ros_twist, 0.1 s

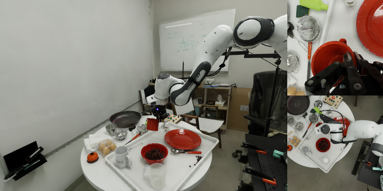R 696 -84 184, 22 -25 -94, -97 0 -23, 10. Camera 316 720 617, 50 -82 -27, -86 -51 -5

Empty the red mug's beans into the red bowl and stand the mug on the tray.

twist: {linear: {x: 0.002, y: 0.011, z: -0.135}, angular: {x: -0.72, y: -0.14, z: 0.10}}
gripper: {position: 0.000}
